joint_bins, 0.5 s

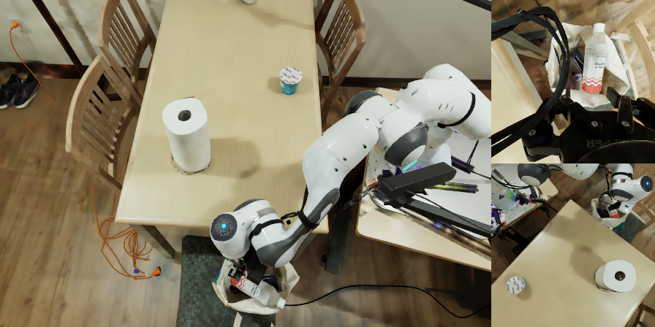R joints 41 61 8 -64 2 118 58, 476 556 23, -20 2 -98, 20 98 -2, 71. Camera 436 758 1144, 12 -44 -89, -96 -28 1

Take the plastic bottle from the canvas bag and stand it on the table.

135 146 128 149 128 126 137 205
